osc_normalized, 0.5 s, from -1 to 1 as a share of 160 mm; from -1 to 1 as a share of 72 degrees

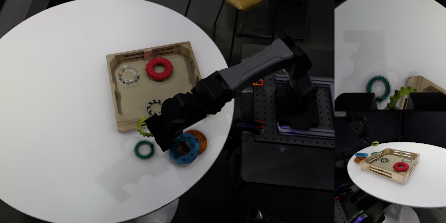R 478 241 105, 70 14 -70, 58 -69 44, 9. Camera 402 740 1071, 4 -51 -86, -100 -9 0

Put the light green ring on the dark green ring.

[0.083, 0.064, -0.210, -0.034, 0.035, 0.024, 0.93]
